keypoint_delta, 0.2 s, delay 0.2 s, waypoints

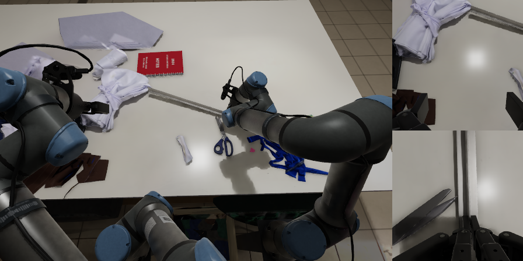R 163 907 626, -30 95 13, 35 -2 94, 4. L -333 534 372, 0 88 47, 100 -1 2, 88. Camera 949, 0 87 49, 100 0 0

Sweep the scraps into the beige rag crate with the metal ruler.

R492500487501500501497500493 L500500500
